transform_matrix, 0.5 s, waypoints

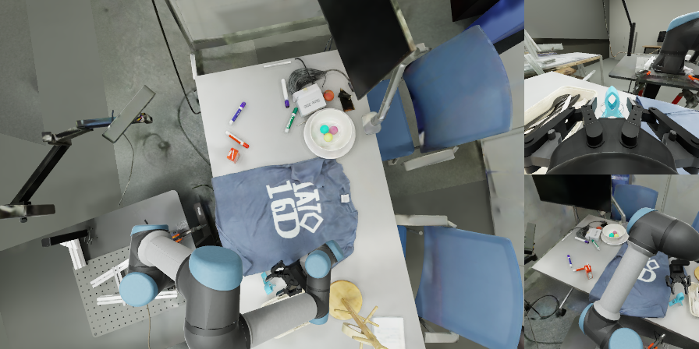R 405 -208 99, -90 -27 -34, -29 96 1, 60. Camera 492 162 1084, 2 6 -100, 94 -35 0
matrix: -0.323 -0.294 -0.900 0.405 -0.107 0.956 -0.274 -0.208 0.940 0.008 -0.340 0.099; gripper: 0.060

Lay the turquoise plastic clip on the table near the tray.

matrix: -0.322 -0.298 -0.899 0.392 -0.103 0.955 -0.279 -0.212 0.941 0.003 -0.338 0.096
